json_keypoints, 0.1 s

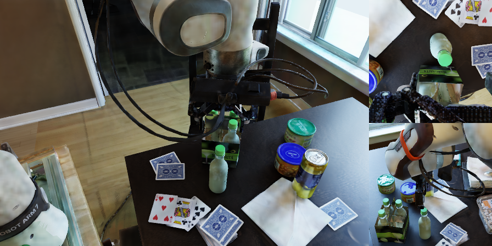R 453 -60 223, 0 1 -100, -78 63 0, 87. Camera 162 -404 625, 37 66 -65, 85 -52 -4
{"arm": {"points": [452.5, -60.9, 342.9, 494.9, -93.1, 222.7, 411.3, -26.0, 223.0]}}

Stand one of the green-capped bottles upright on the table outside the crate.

{"arm": {"points": [453.8, -61.2, 342.1, 494.8, -95.0, 221.8, 411.8, -26.9, 222.3]}}
